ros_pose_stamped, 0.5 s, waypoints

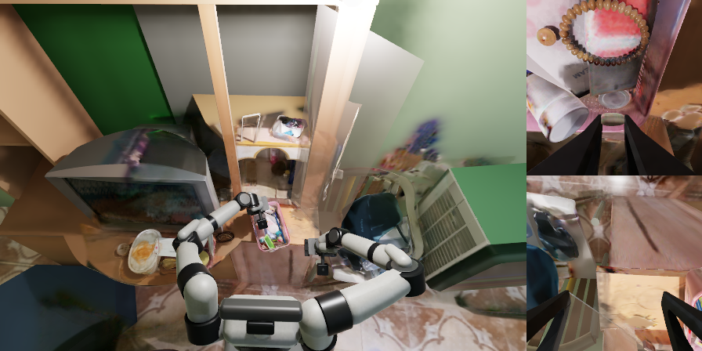R 324 -216 119, 15 1 -99, -1 100 1, 79. L 530 59 78, 25 9 -96, -32 95 1, 19. Camera -108 -20 1325, 56 4 -83, 4 -100 -1
right_pose: {position: {x: 0.3240, y: -0.2160, z: 0.1190}, orientation: {x: -0.007, y: 0.997, z: 0.004, w: 0.075}}
right_gripper: {position: 0.0791}
left_pose: {position: {x: 0.5301, y: 0.0590, z: 0.0778}, orientation: {x: -0.162, y: 0.978, z: 0.027, w: 0.131}}
left_gripper: {position: 0.0191}

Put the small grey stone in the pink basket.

right_pose: {position: {x: 0.3238, y: -0.2158, z: 0.1188}, orientation: {x: -0.007, y: 0.997, z: 0.004, w: 0.075}}
right_gripper: {position: 0.0800}
left_pose: {position: {x: 0.5319, y: 0.0572, z: 0.0682}, orientation: {x: -0.161, y: 0.978, z: 0.022, w: 0.134}}
left_gripper: {position: 0.0079}
